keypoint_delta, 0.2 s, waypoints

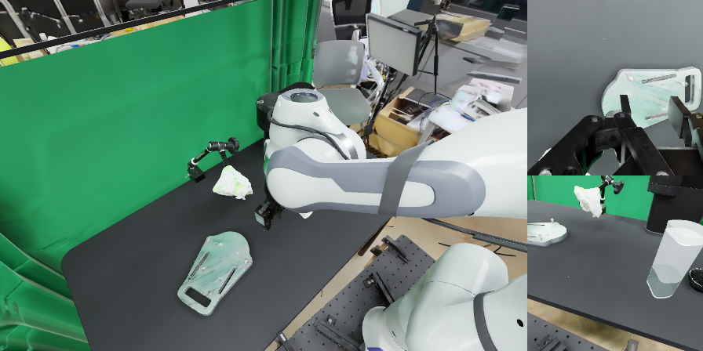R 22 570 337, -12 99 -10, -62 -15 -77, 37. Camera 879, 0 76 65, 100 0 0

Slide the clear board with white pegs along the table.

R426547460508499511506502500
